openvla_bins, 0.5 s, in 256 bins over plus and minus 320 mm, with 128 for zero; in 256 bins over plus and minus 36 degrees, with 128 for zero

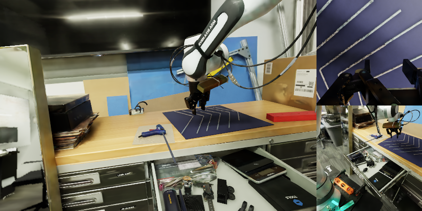R 200 26 760, 18 87 47, -85 38 -38, 51. Camera 298, -7 -97 -23

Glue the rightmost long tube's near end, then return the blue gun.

91 134 120 91 36 97 154
